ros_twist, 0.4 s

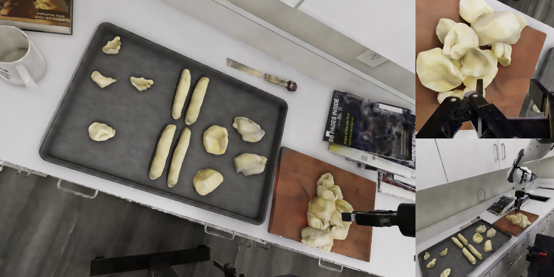R 355 -388 139, 4 35 -94, 4 93 35, 59. Camera 449 200 724, 19 -32 -93, -7 -95 32

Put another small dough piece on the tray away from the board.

twist: {linear: {x: -0.060, y: -0.080, z: 0.011}, angular: {x: 0.09, y: 0.03, z: 0.01}}
gripper: {position: 0.059}
